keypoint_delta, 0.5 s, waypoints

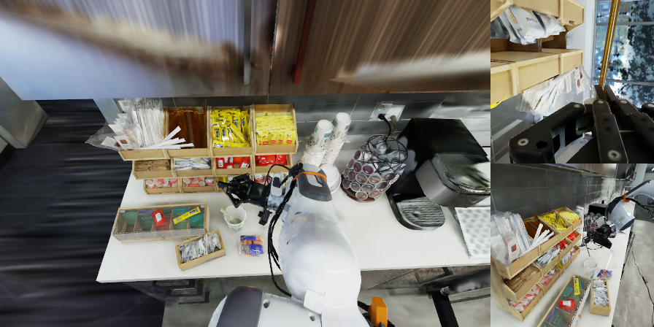R -74 660 418, -94 10 33, -34 0 -94, 5. Camera 943, 1 79 61, 100 -1 0

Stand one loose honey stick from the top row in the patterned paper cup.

R504578498499502495503502504
